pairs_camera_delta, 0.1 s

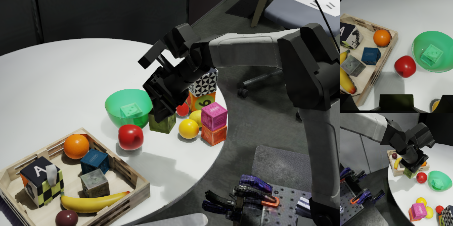R -18 3 1043, -62 46 64, 37 -54 76, 44. Camera 822, 0 -79 -62

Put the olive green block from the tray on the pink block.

position x=+20 y=-38 z=+12 rotation rx=+4.6 ry=+3.7 rz=+7.7 grip=-14
